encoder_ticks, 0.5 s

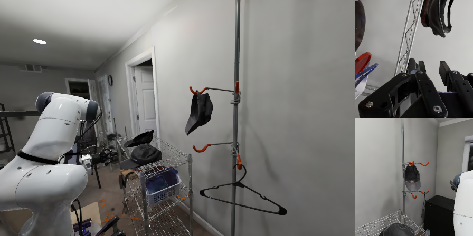R joints 58 36 29 -123 -105 82 -129, 299 525 31, 100 5 -4, 3 22 98, 27. Camera 135 -519 444, 59 79 -15, 80 -60 -4
2710,2457,2381,648,856,2979,581,27

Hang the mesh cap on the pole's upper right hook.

2770,2536,2373,666,982,2798,758,30
